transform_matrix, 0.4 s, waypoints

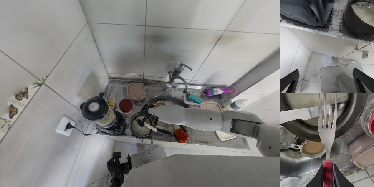R 409 -78 304, 30 -9 -95, 77 61 18, 16. L 189 168 257, 64 -9 -76, -13 -99 1, 89. Base. Head -15 60. Camera 175 43 1035, 48 -12 -87, -26 -97 0
right matrix: -0.567 0.769 0.295 0.409 0.784 0.614 -0.094 -0.078 -0.253 0.178 -0.951 0.304; gripper: 0.016
left matrix: 0.756 -0.131 0.641 0.189 -0.093 -0.991 -0.093 0.168 0.648 0.010 -0.762 0.257; gripper: 0.089
base: 0.000 0.000 0.000
head: -0.264 1.055

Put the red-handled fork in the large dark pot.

right matrix: -0.566 0.760 0.318 0.422 0.774 0.623 -0.112 -0.038 -0.283 0.182 -0.942 0.288; gripper: 0.000
left matrix: 0.755 -0.131 0.642 0.189 -0.093 -0.991 -0.092 0.169 0.649 0.010 -0.761 0.256
base: 0.000 0.000 -0.001
head: -0.264 1.057
